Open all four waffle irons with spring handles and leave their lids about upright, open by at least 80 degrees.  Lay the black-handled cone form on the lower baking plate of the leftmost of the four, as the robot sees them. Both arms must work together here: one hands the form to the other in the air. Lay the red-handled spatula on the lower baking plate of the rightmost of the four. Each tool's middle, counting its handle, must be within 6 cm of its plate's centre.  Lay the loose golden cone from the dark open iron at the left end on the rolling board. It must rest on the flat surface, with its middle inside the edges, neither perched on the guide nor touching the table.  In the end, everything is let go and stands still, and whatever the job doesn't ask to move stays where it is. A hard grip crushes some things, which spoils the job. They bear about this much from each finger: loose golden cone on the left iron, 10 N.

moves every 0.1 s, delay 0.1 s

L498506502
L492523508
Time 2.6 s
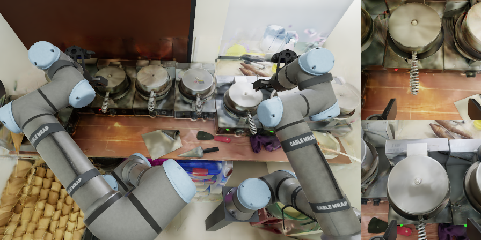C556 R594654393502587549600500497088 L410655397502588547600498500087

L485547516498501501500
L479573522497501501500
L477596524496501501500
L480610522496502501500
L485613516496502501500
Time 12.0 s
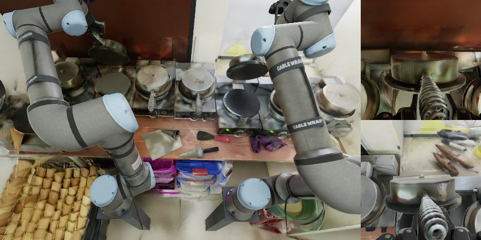C556 R592629428501589545600500498036 L404636463501589546600500498037

R501491525 L503494524
R501491524 L502494523
R501492525502500500490 L502495523
R501493525 L502496524
R501493525 L503496524
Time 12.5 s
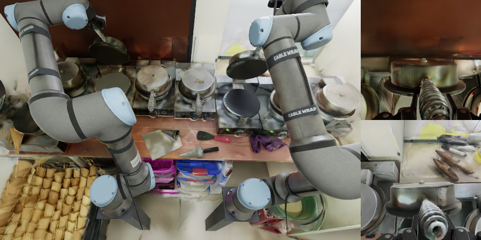C556 R592626435501589545600500498036 L404633471501589546600500498037

R501494526 L503497524501500500490
R501494526 L503497524
R501494526 L503498525
R501494526 L503498525
R501495525 L503498524
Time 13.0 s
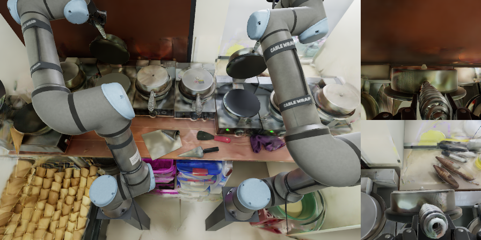C556 R592625442501589546600500498036 L404631477501588547600500498037

R501495525 L503499524
R501496525 L503500524
R501496526501500500490 L503500525
R501497526 L503501525
R501497526 L503501525
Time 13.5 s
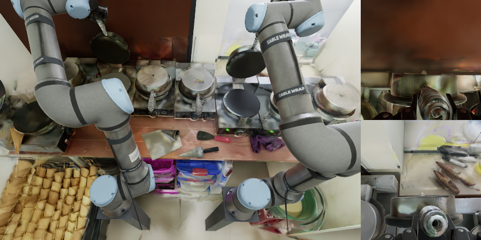C556 R592624450501589546600500498036 L404630485501588547600500498037

R501497526502500500490 L503501525500500500490
R501498527 L503501525
R501498526 L503502524
R501498525 L503502523
R501498523 L503502522501500500490
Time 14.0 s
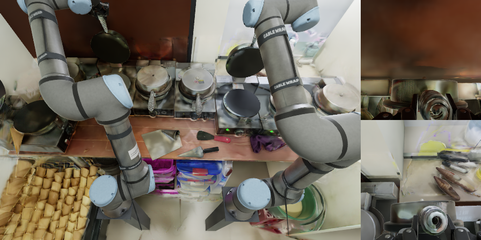C556 R592623457501588547600500497036 L404629493501588548600500498037

R501499519 L503503518
R501499515 L502503514
R501499511501499500525 L502503510500500499525
R501498508501499500525 L502503507500500499524
R500498505501500500525 L502503505499500499524
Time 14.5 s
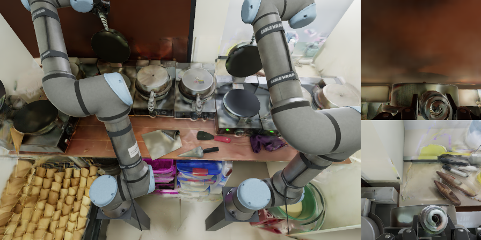C556 R592624462501588548600500498036 L404629497501587549600501498037

R500498504501500500525 L502503503499500499524
R500481488508500500522 L500484487507500499521
R499463473515500499508 L500465472515500499507
R498446458522500499527 L498447458522500499527
R498434448527500499527 L498434448527500499527
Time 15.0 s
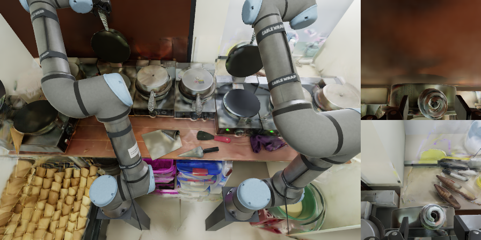C556 R592618459501584554600500498065 L405625494502584555600500498064

R498447458522500499523 L498447457522500499523
R499463470515500499522 L499463469515500500522
R499479482509500500509 L500480481509500500510
R500490491504500500500 L500490490504500500500
R500496495 L500496495
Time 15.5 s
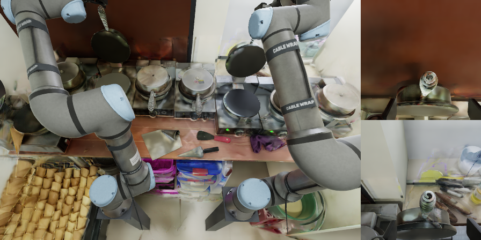C556 R592605449502573569600500498088 L405612484502573569600500498087

R500498498 L500498497
hold
hold
hold
hold
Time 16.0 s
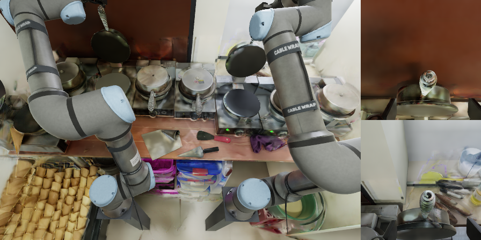C556 R592605448502572569600500498088 L405612483502572569600500498087

hold
L503503499
L512510494498500500500
L526521486497500499500
L542533475495500498500
L558547463493500498500
L572562449491500498500
L582576435490500498500
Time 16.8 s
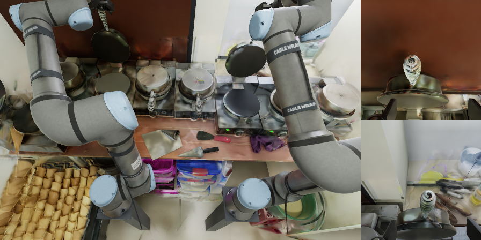C556 R592605449501572569600500498088 L414619478503575566600498498087

L565562446492500498500
L568571435491500499500
L570580423490500499500
L555565437492500500500
L559576423491500500500
